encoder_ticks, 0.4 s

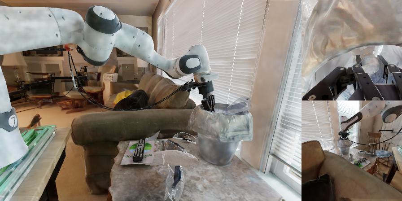R joints -145 -76 132 -52 35 125 58, 825 126 233, 23 -22 -95, 80 60 6, 31. Camera 326 -478 483, 26 93 -25, 96 -27 2
401,1185,3554,1455,2446,3473,2704,31

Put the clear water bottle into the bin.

359,1147,3573,1529,2451,3467,2697,0
